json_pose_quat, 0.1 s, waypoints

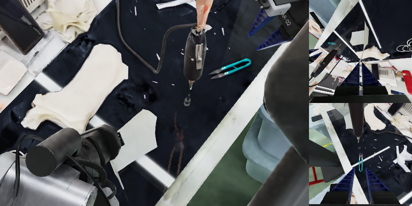R 249 -314 117, 30 56 -77, 88 -47 0, 36. L 351 75 195, 19 -45 -87, 55 79 -29, 9. Camera 129 190 943, 23 -29 -93, -78 -62 0
{"right": {"position": [0.249, -0.314, 0.117], "rotation": [0.176, -0.807, -0.484, -0.289], "gripper": 0.036}, "left": {"position": [0.351, 0.075, 0.195], "rotation": [0.155, 0.260, 0.932, -0.198], "gripper": 0.009}}

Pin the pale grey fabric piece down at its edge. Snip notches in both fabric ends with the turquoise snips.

{"right": {"position": [0.252, -0.314, 0.118], "rotation": [0.175, -0.807, -0.482, -0.292]}, "left": {"position": [0.351, 0.093, 0.176], "rotation": [0.153, 0.253, 0.935, -0.197], "gripper": 0.000}}
